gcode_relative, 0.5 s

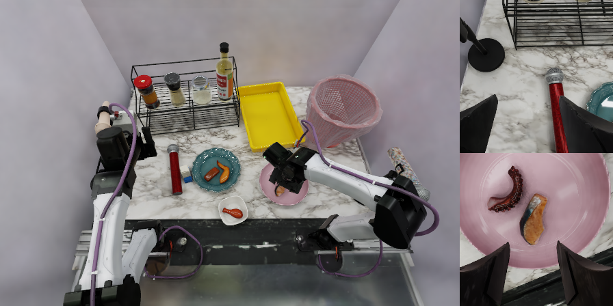R 193 -167 69, 31 -19 -93, -48 -88 2, 60. L 284 343 229, 89 11 -44, 13 -99 0, 72. Camera -113 44 852, 49 -1 -87, -1 -100 0

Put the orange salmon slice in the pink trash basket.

T1 G91 G1 X3.9 Y-1.1 Z-23.4 A0.0 B0.0 C6.0 S59.3
T2 G91 G1 X0.0 Y0.0 Z0.0 A0.0 B0.0 C0.0 S73.1
